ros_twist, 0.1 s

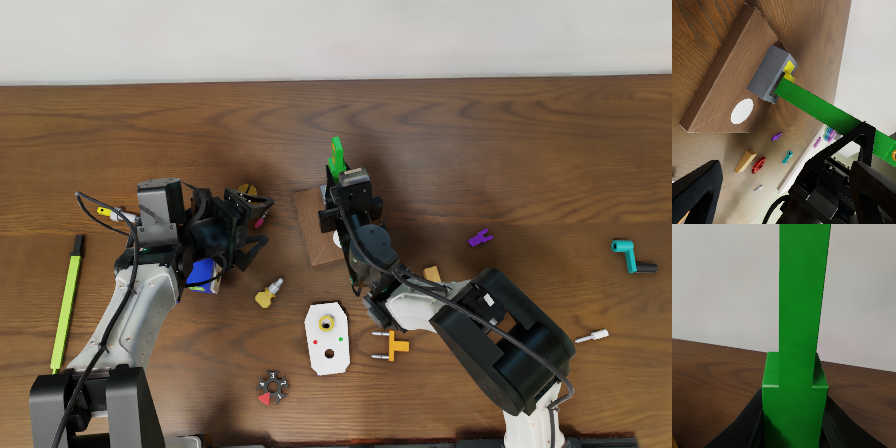R 452 28 174, 97 24 0, 24 -97 0, 24. L 375 149 149, 46 -70 -54, 58 -22 79, 70. Camera 50 42 932, 38 -1 -93, -3 -100 0

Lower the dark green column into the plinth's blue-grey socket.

right_twist: {linear: {x: 0.000, y: 0.000, z: -0.010}, angular: {x: 0.00, y: 0.00, z: 0.00}}
right_gripper: {position: 0.000}
left_twist: {linear: {x: 0.000, y: 0.000, z: 0.000}, angular: {x: 0.00, y: 0.00, z: 0.00}}
left_gripper: {position: 0.070}
